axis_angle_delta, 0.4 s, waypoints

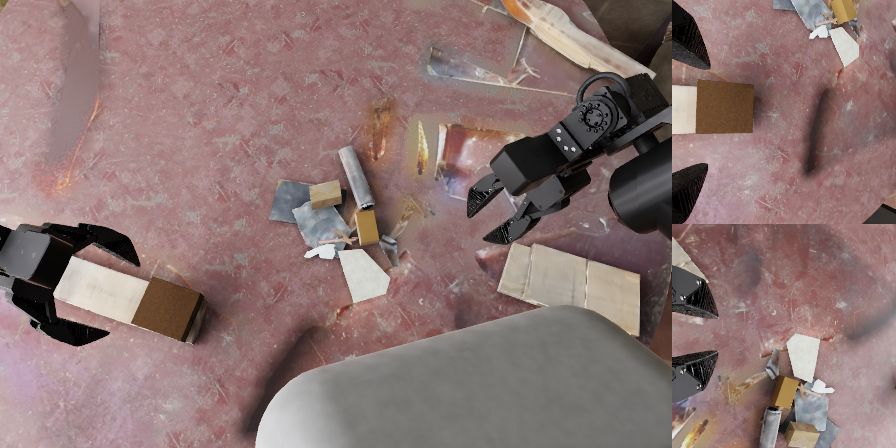R 370 -157 131, -19 35 -92, 88 48 1, 32. L 271 329 124, -17 -49 -86, -95 33 0, 89. Camera 139 49 854, 31 0 -95, -1 -100 0

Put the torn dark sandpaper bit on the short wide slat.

right position: -0.1 5.3 -1.9; rotation: -0.22 -0.19 0.96 31.7; gripper: 3.1
left position: 0.0 0.0 0.0; rotation: 0.96 0.26 -0.11 0.1; gripper: 9.0
